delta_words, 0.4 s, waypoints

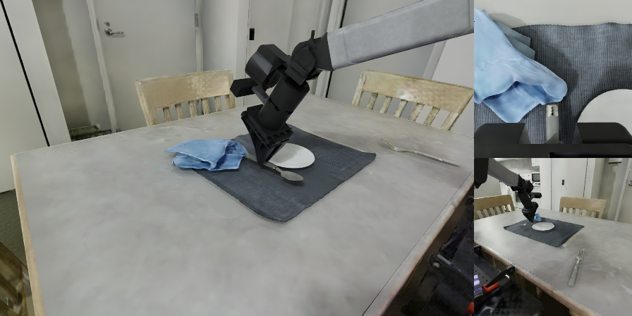R 74 281 520, -33 87 37, 74 0 67, 11. Camera 314, 2 47 88, 100 -5 0

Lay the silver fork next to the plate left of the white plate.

R down 12 near 1 ccw 1 tipright 1 close 11
